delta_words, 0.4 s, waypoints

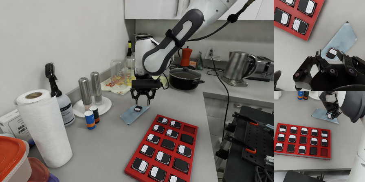R 39 415 618, 1 100 -2, -100 1 0, 56. Camera 483, 1 48 88, 100 -2 0

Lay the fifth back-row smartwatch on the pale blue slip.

R right 58 up 5 near 43 tipaway 1 ccw 31 tipleft 1 close 1
